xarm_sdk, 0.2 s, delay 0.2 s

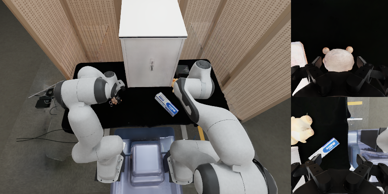R 332 -249 298, 0 0 -100, -100 0 0, 85. L 474 261 28, -1 0 -100, -82 -58 1, 85. Camera -146 19 1122, 51 -1 -86, 2 -100 2
right.set_servo_cartesian([332.4, -249.0, 298.5, -179.9, 0.0, -90.0])
right.set_gripper_position(849)
left.set_servo_cartesian([474.2, 261.2, 28.1, 179.6, 0.3, -54.7])
left.set_gripper_position(849)

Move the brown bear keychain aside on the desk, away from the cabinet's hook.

left.set_servo_cartesian([476.4, 261.2, 27.0, 179.8, 0.4, -54.3])
left.set_gripper_position(850)
